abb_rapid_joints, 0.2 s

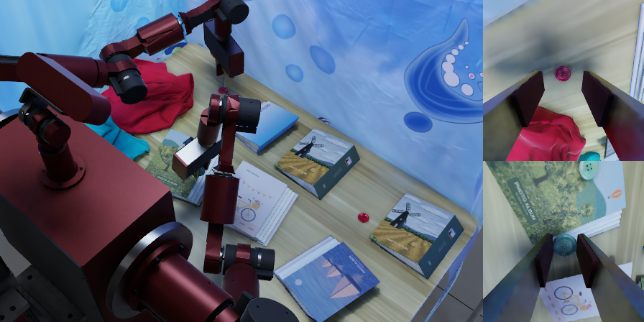R joints 141 -122 -107 -71 6 119 -48, 367 84 84, 3 24 -97, 100 -6 2, 27. L joints -148 -104 107 -42 -8 101 -1, 667 271 56, -1 0 -100, -37 -93 1, 42. Camera -256 -593 1300, 46 40 -79, 65 -76 0
T_ROB_R: MoveAbsJ [141.1,-122.0,-107.0,-70.8,6.1,118.8,-47.9], vmax, fine, tool0;
T_ROB_R: g_MoveTo 26.5;
T_ROB_L: MoveAbsJ [-147.8,-104.3,107.2,-42.4,-7.6,101.3,-1.2], vmax, fine, tool0;
T_ROB_L: g_MoveTo 42.0;

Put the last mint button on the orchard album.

T_ROB_R: MoveAbsJ [145.1,-125.7,-109.1,-58.7,9.5,113.7,-56.0], vmax, fine, tool0;
T_ROB_R: g_MoveTo 14.8;
T_ROB_L: g_MoveTo 42.1;
